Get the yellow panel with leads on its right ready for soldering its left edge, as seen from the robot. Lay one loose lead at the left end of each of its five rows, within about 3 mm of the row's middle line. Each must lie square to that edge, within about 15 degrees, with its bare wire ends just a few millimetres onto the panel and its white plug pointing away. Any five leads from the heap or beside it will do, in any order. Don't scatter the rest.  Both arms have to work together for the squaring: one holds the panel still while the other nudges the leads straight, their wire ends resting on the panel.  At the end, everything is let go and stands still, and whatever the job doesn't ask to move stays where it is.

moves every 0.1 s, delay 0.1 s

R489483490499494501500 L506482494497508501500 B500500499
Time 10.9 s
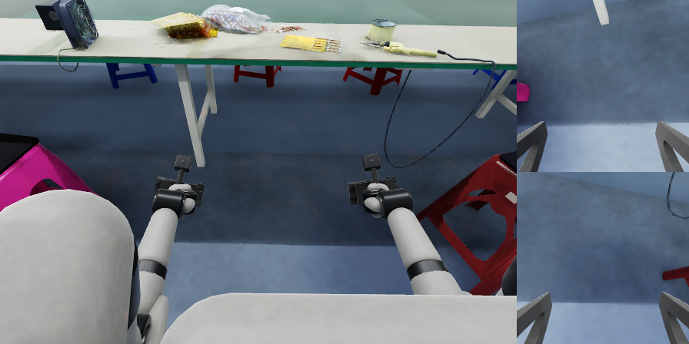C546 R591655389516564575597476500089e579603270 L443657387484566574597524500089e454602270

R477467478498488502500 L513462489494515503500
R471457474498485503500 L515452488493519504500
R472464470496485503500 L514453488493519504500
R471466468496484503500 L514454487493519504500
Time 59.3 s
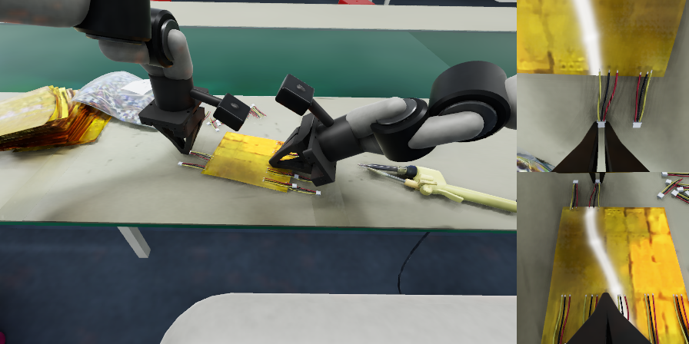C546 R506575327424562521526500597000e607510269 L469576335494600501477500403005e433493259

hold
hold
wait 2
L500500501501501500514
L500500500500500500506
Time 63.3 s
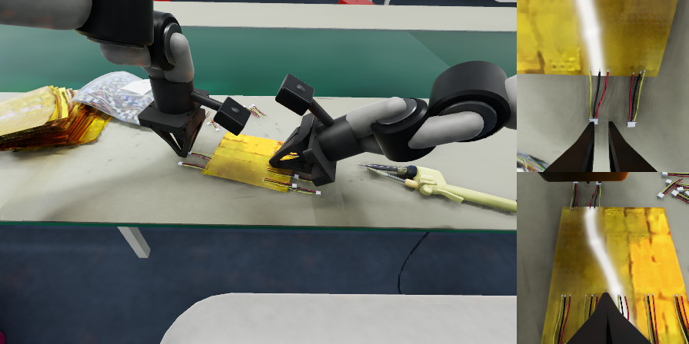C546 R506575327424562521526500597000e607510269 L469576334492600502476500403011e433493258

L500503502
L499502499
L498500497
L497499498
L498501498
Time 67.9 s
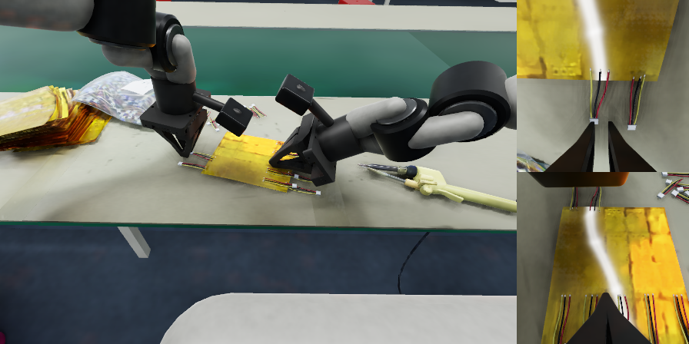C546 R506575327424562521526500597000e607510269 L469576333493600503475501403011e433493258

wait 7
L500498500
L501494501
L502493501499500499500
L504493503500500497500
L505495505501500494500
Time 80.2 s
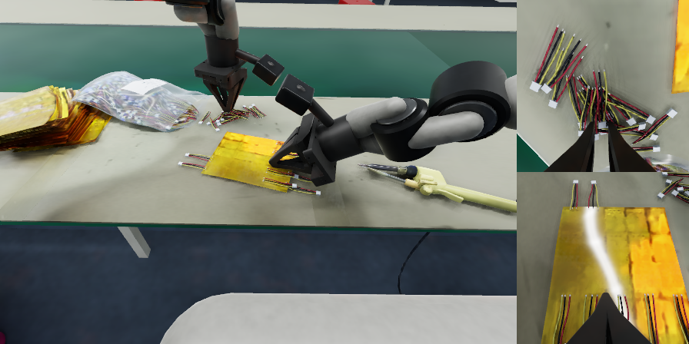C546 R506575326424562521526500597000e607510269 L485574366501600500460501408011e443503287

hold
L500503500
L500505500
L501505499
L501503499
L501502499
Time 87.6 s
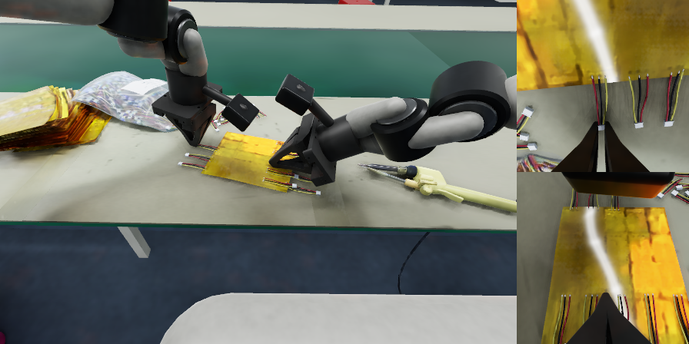C546 R506575327424562521526500597000e607510269 L471576340491599505463501407005e434494264

hold
L498499500
L496499500
L497499500
L497500500
L497500500
L498500500
L498500500
L498500500
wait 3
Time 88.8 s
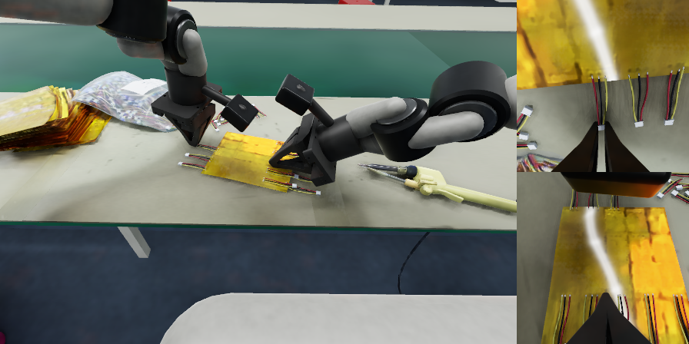C546 R506575327424562521526500597000e607510269 L471576340491599505462501407005e434494264

L500500500500499500514
L500500499500499500506
hold
hold
hold
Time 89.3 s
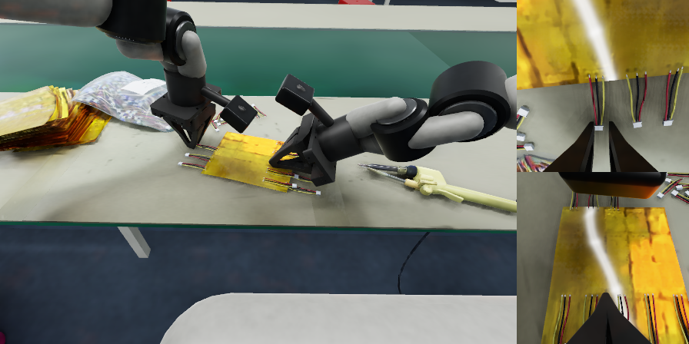C546 R506575327424562521526500597000e607510269 L471577340490599504462500407012e434494264

hold
hold
L500499500
L500500498
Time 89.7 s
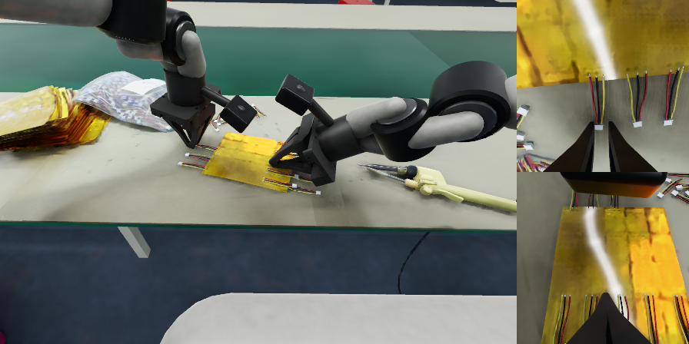C546 R506575327424562521526500597000e607510269 L471577340490599504463500407012e433494264

L500499497
L500499496
L500500497
L500501498
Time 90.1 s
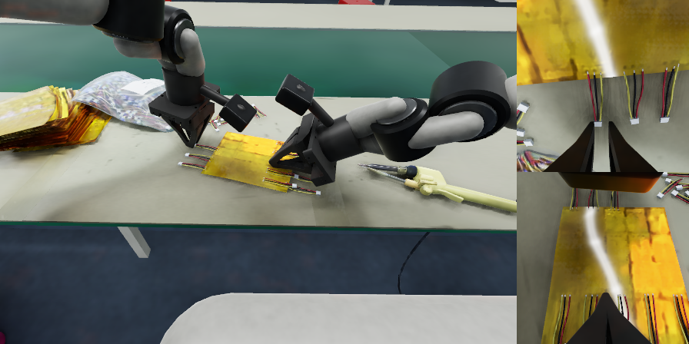C546 R506575327424562521526500597000e607510269 L470576339490599505463501407012e433494263

L501501498
L501501498
hold
hold
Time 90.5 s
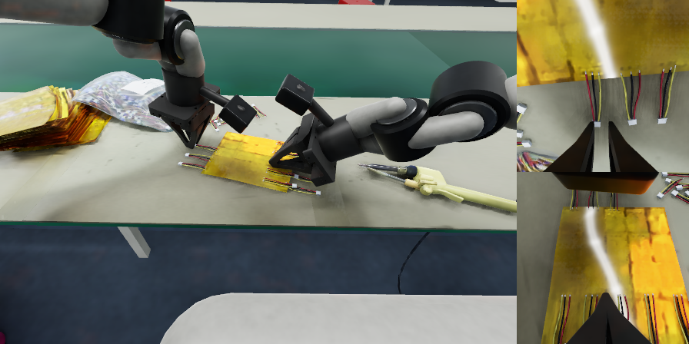C546 R506575327424562521526500597000e607510269 L470576339490599505463501407012e433494263

hold
L501498501
L501495502
L501490503
L502487503
L508486514
L512489523
L514495521499494499500
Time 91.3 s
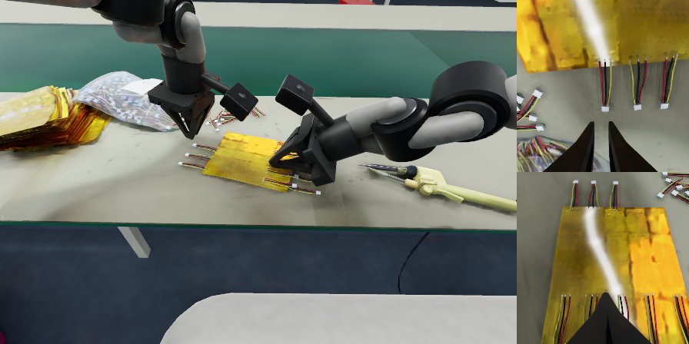C546 R506575327424562521526500597000e607510269 L472570344490599506464502407012e435493265

L512502513498487498500
L508502509499483497500
L507500509500482497500
L506501508500481497500
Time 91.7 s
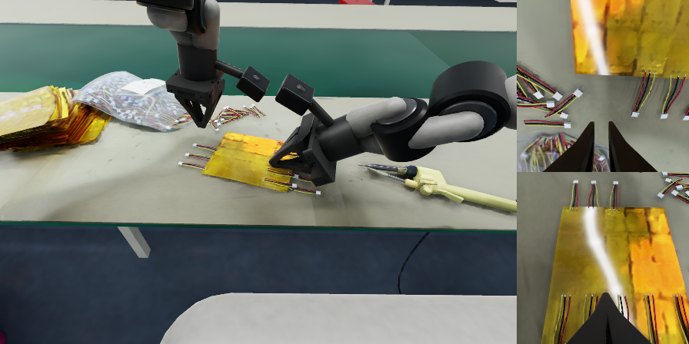C546 R506575326424562521526500597000e607510269 L475570348492600503485501401012e439494272

L506501508500481497500
L506501508500481497500
L506500509501481498500
L507501508500481498500
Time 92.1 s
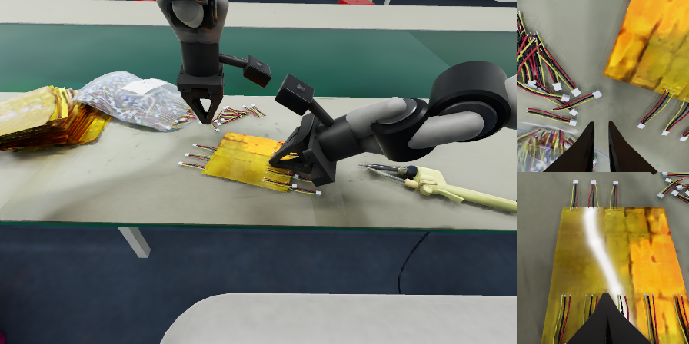C546 R506575326424562521526500597000e607510269 L476570351494600501514502401012e441495277

L507501507500481497500e504510517
L506502508500481497500e503511517
L505504507500481497500
L506503506500483497500
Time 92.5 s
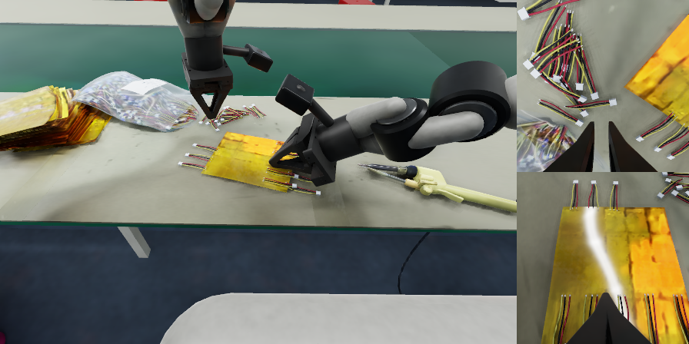C546 R506575326424562521526500597000e607510269 L478571353497600501541502409012e443498282

L506501506500486497500
L504501505500490498500
L503503504499493499500
L503502503499497499500
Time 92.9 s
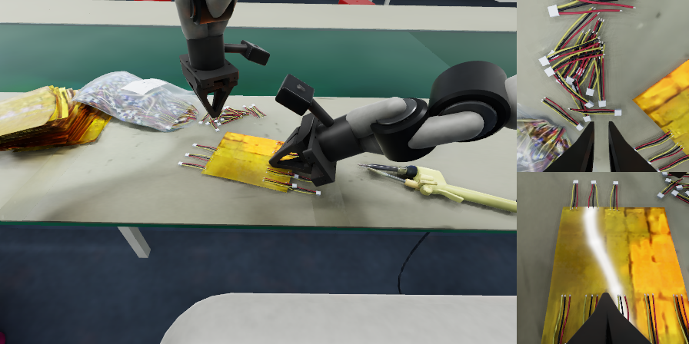C546 R506575326424562521526500597000e607510269 L479571355499600501554501416012e445500286

L503501503e505498501
L502500502e504497499
L502499502
L503498502
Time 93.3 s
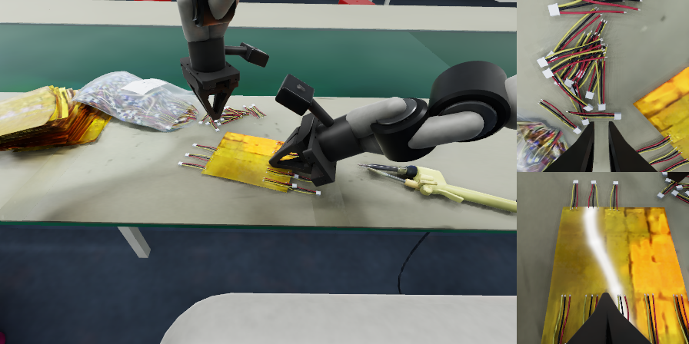C546 R506575326424562521526500597000e607510269 L479571355499600500555500417012e446500287

L502499502
hold
hold
hold
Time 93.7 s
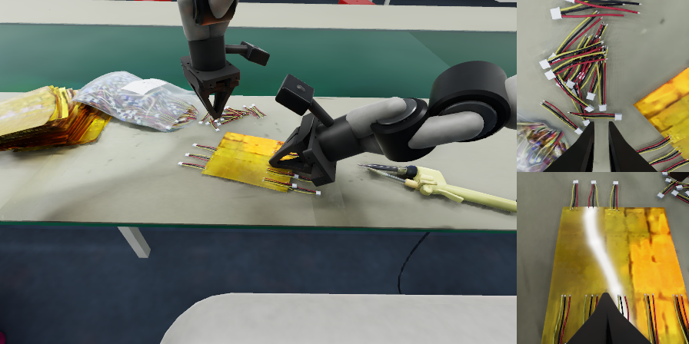C546 R506575326424562521526500597000e607510269 L480571355499600500555500416012e446500287

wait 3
L501503500
L501506500
L501508499
L502509498
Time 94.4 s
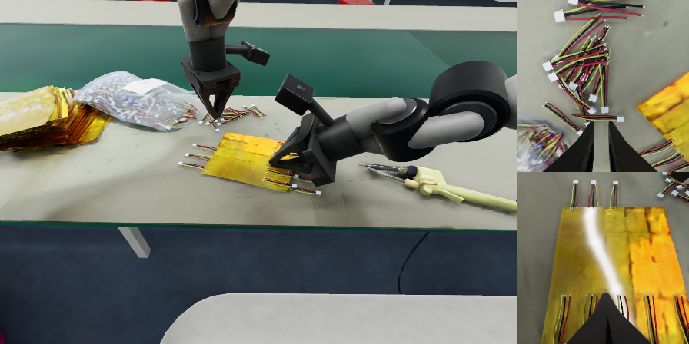C546 R506575326424562521526500597000e607510269 L480572356499600501555501417012e446501287

L502509499e504499501
L503508498e505497500
L501505499
hold
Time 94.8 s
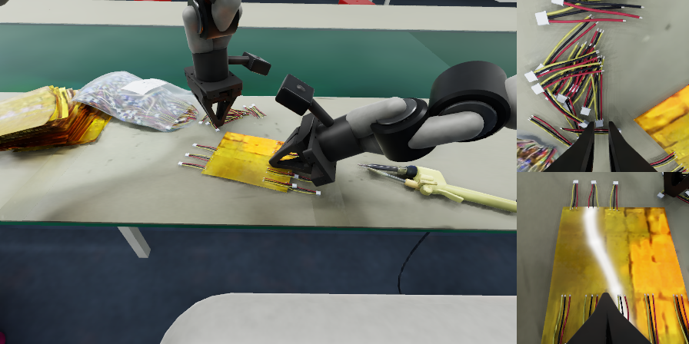C546 R506575326424562521526500597000e607510269 L481576355499600500555500416012e447501288

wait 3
L499501501
L499502501
L499503500
L500503500
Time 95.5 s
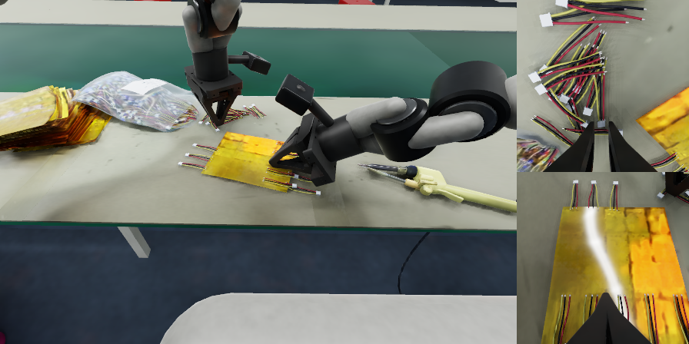C546 R506575326424562521526500597000e607510269 L480575356499600500555501416012e447501288

L500502500
L500502499e503497499
L500502499e503497499
hold
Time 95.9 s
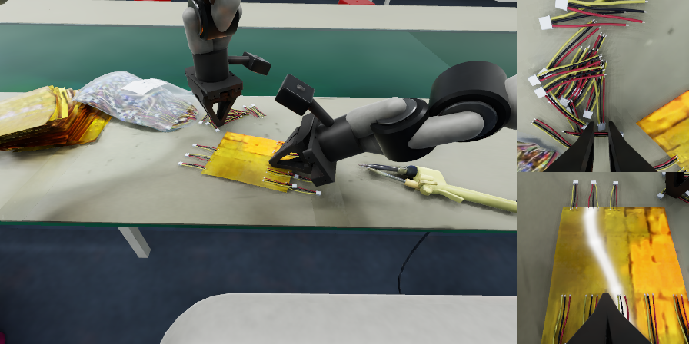C546 R506575326424562521526500597000e607510269 L481576356500600500555500416012e447501288

hold
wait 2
L500502500
L499503500
L500503499
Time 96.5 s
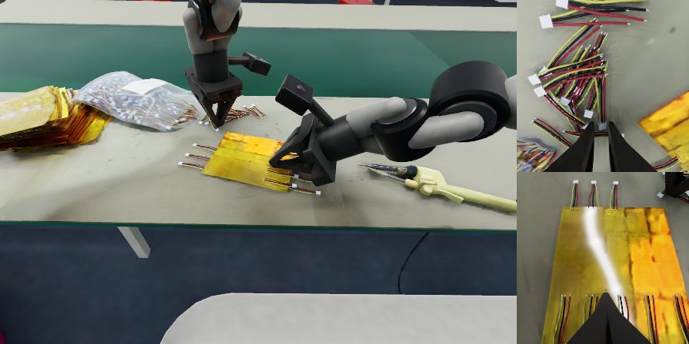C546 R506575326424562521526500597000e607510269 L480576356499600501555501416012e447500288

L500503499
L500502499
L500503499
L500503499500500500489
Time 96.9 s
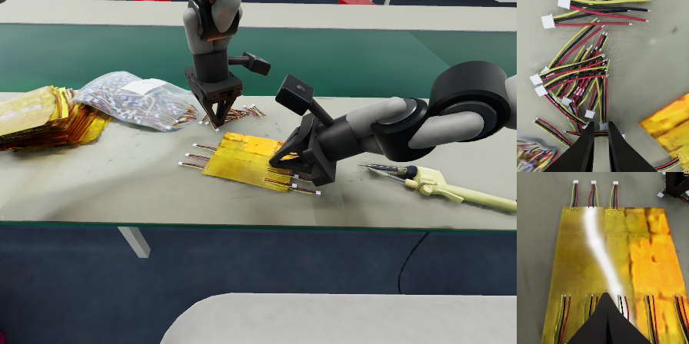C546 R506575326424562521526500597000e607510269 L480576356499600501555501416012e447500287

L500502499500500500489
L501502498e503497499
L501502498
L501501498
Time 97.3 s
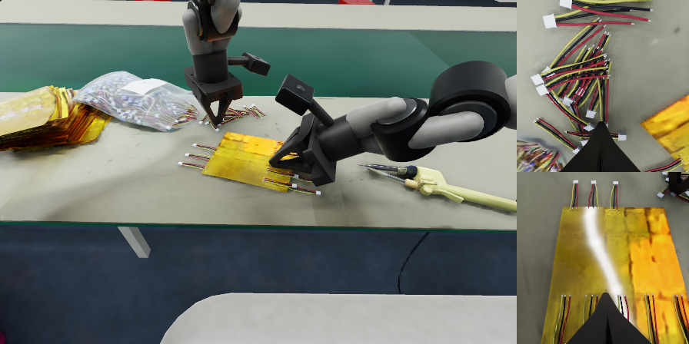C546 R506575326424562521526500597000e607510269 L480576356499600502555502416000e447500287

hold
L500497499
L499493499
L498488498
L496483499
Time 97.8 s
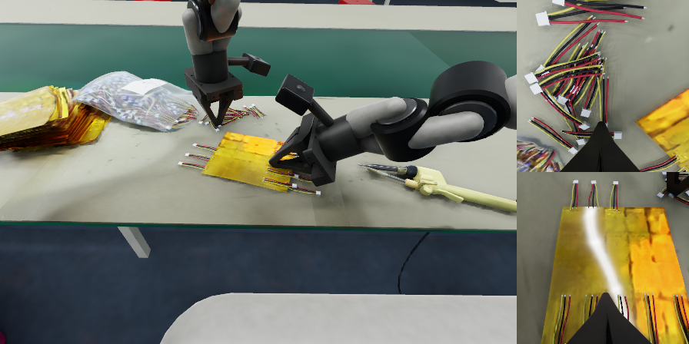C546 R506575326424562521526500597000e607510269 L481576354500600499555499416000e448499286

L496480501
L495480502
L495487502
L496493503
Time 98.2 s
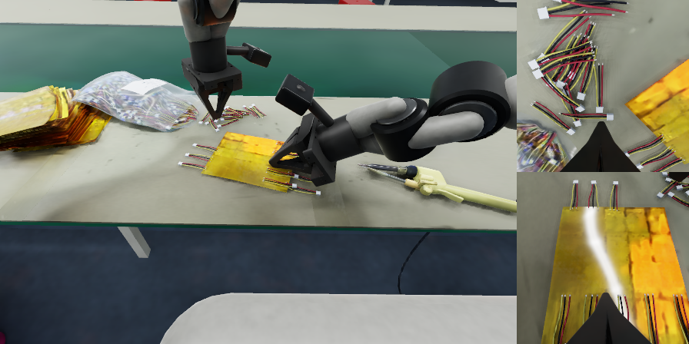C546 R506575326424562521526500597000e607510269 L480570354500600499555499416000e449496285

L497496503
L497496503
L497496503
L497496503
L498497502
L499498501
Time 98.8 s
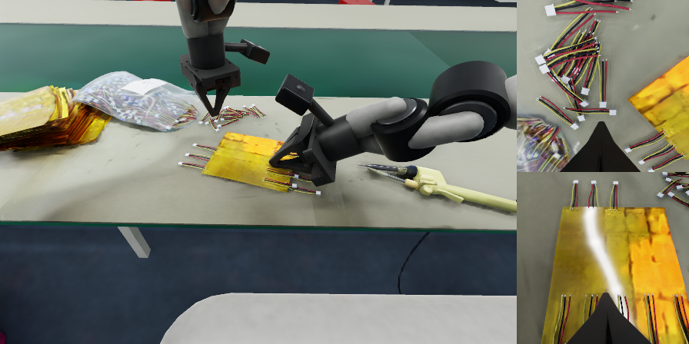C546 R506575326424562521526500597000e607510269 L480570354500600500555500416000e449496284

hold
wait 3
L504505501500500500514
L507508501500500500511
L508509501499500499509
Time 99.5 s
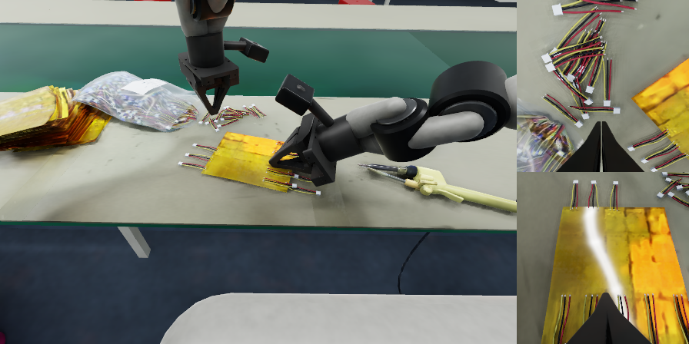C546 R506575326424562521526500597000e607510269 L479570355499600502555502416010e449496284

L508507499
L505506499
L504507499
L504509498
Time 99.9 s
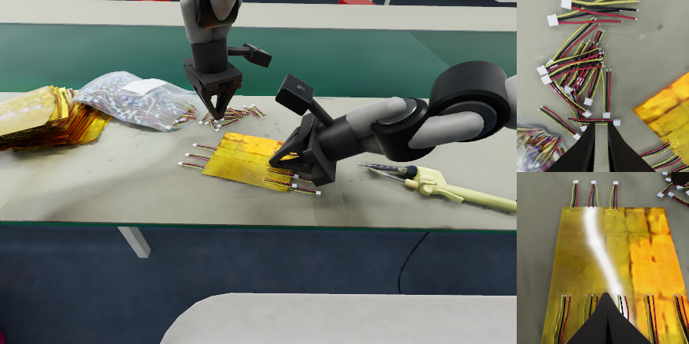C546 R506575326424562521526500597000e607510269 L481573356499600501554501416010e449497286

L504507498e505499501
L504506498e505498500
L503505499
L503502500
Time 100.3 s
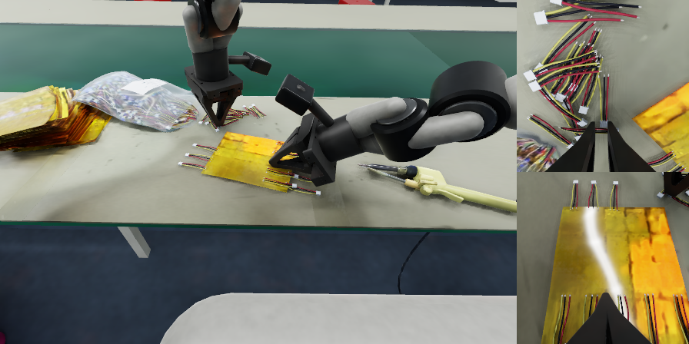C546 R506575326424562521526500597000e607510269 L481575355499600500555501416010e450498286

L503502499
L504501499
L504501499
L503501499
L503501499
L503500499
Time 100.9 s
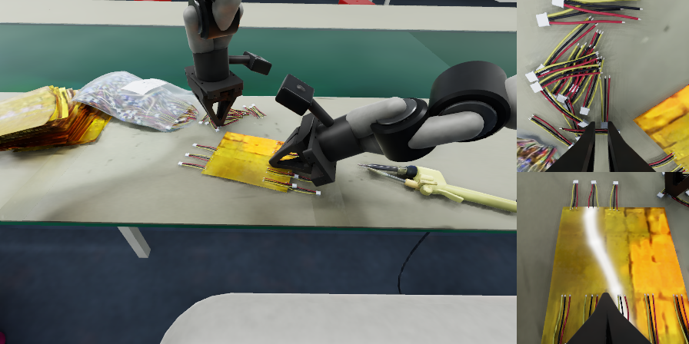C546 R506575326424562521526500597000e607510269 L481575355499600500555501416010e450498286

L503500500
hold
hold
hold
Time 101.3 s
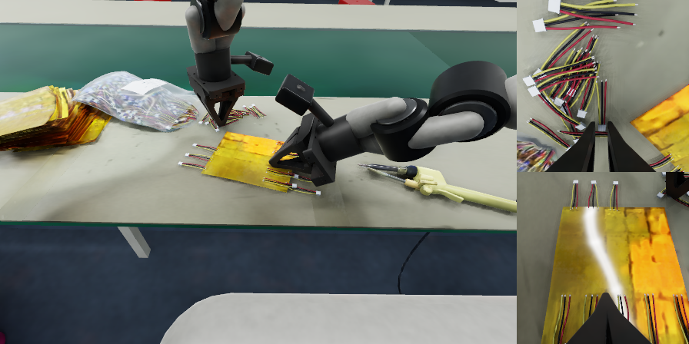C546 R506575326424562521526500597000e607510269 L482575355500600500555500416010e450498286

hold
L499503500
L498505500
L498505499
L499504499
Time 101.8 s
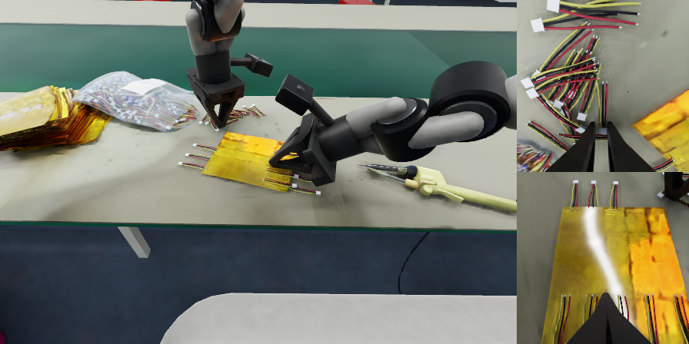C546 R506575326424562521526500597000e607510269 L482577355500600500555500416010e450498287

L499502500
L499501500
L498502500
L499502499
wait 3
L499501500500501501489
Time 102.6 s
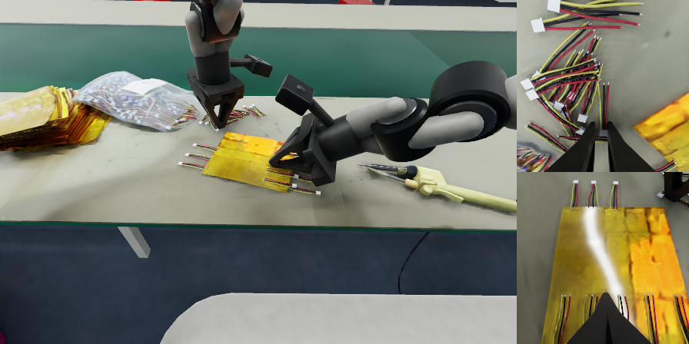C546 R506575326424562521526500597000e607510269 L481577355500600500555500416010e449498287

L500500500500501501490
L500500499500500500495
L499500500500500500495
L500500500500500501495
L501497501
L502494502
L503490501
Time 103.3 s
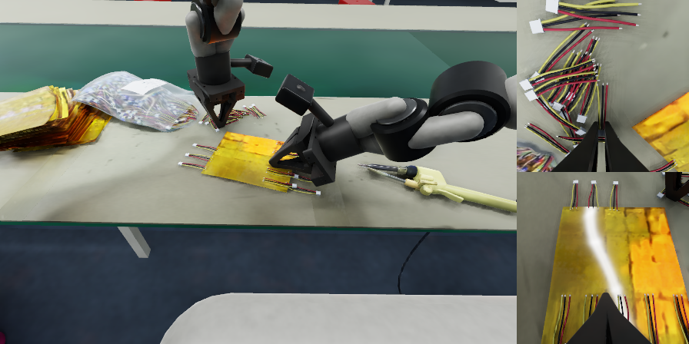C546 R506575326424562521526500597000e607510269 L482577355500600500554500416005e450498287

L501487501
L498485503
L497485503
L498490502
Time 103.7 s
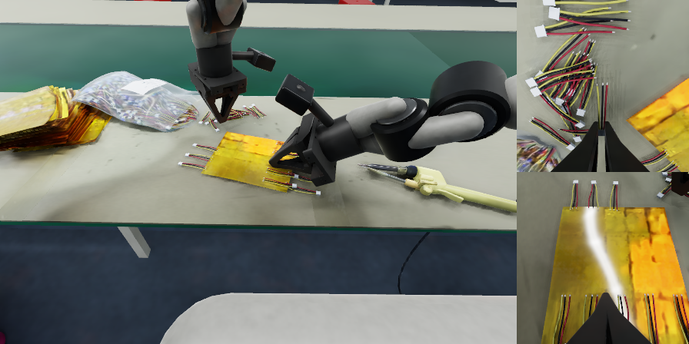C546 R506575326424562521526500597000e607510269 L482573355500600499554499416005e451497286

L500494501
L500497501
L500498501
L500497501
L500497501
L499497501
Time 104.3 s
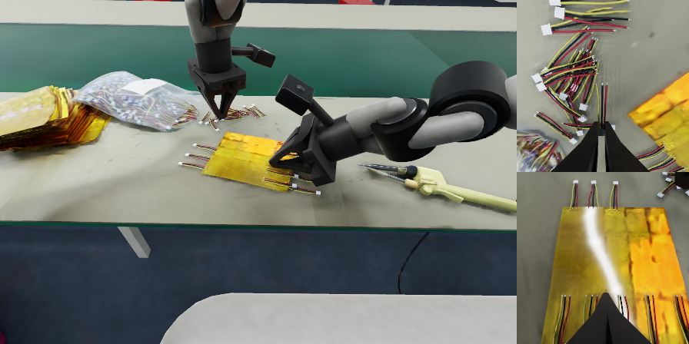C546 R506575326424562521526500597000e607510269 L482572355500600500554500416005e451496286

hold
hold
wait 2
L499499498500505500495
L498497497500510500495
